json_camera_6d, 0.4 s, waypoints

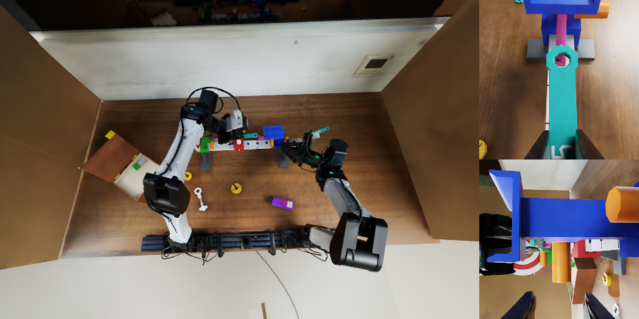R 177 -47 756, -87 -39 31, 17 36 92, 28. L 5 -95 757, 75 19 63, 6 93 -36, 15. Camera 909, -1 -35 -94
{"right": {"position": [0.177, -0.047, 0.756], "rotation": [0.469, -0.847, 0.251, 0.169, 0.365, 0.915], "gripper": 0.028}, "left": {"position": [0.005, -0.095, 0.757], "rotation": [0.653, -0.313, -0.690, 0.064, 0.930, -0.361], "gripper": 0.015}}

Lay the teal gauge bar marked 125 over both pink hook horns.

{"right": {"position": [0.177, -0.047, 0.756], "rotation": [0.469, -0.847, 0.250, 0.170, 0.364, 0.915], "gripper": 0.029}, "left": {"position": [0.017, -0.098, 0.753], "rotation": [0.642, -0.306, -0.703, 0.064, 0.935, -0.348], "gripper": 0.000}}
